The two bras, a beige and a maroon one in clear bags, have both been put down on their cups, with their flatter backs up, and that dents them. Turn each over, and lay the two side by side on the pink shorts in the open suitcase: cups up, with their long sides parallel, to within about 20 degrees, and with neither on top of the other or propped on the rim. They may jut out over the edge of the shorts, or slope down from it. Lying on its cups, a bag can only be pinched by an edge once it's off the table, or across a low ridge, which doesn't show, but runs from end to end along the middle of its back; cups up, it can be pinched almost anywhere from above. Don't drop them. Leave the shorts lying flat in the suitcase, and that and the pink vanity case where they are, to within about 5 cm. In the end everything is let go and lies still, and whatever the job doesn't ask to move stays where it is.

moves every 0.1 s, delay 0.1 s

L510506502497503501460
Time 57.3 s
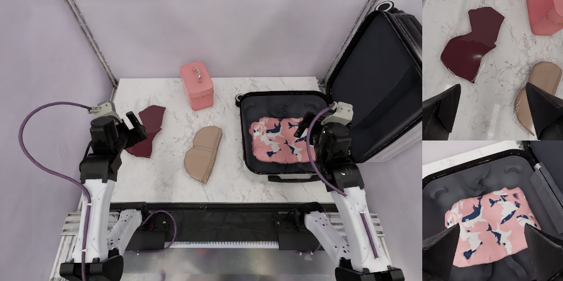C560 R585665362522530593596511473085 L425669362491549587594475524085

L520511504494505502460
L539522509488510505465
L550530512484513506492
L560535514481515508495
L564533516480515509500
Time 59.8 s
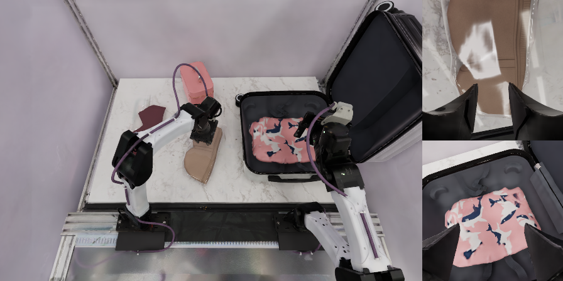C560 R585665362522530593596511473085 L487713375509594531595501468039

L500498501
L500498501
L500498501
L501498501
L501498501
L500498501
L502505503
L503511505
L504524507
L505537509
L503547507
L500555503497499502500
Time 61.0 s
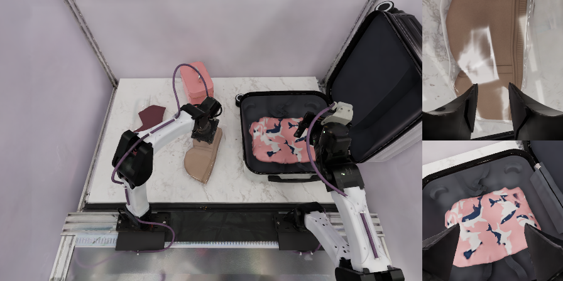C560 R585665362522530593596511473085 L489715377512593534595500468039

L499551501497499502500
L499543501
L499533501499499501487
L498527501498499501487
L497524499498499501484
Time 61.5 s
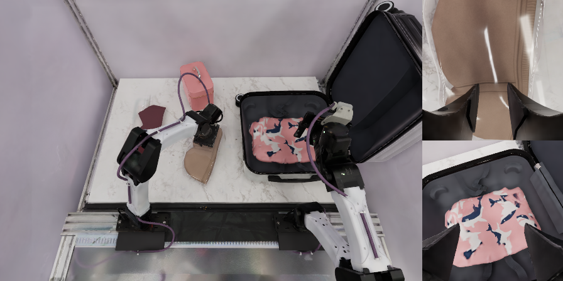C560 R585665362522530593596511473085 L490724378512593534595500468027

L496524498497499502493
L495523497497499502495
L494522496496499503500
L494522495496499503500
L493523495496499503500
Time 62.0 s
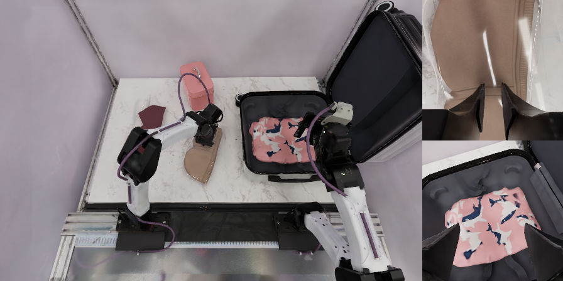C560 R585665362522530593596511473085 L490725378512593535595500468021

L494521495496499503479
L494516496497499502479
L497515494496500501487
L495516493495500503500
L494515492496500503500
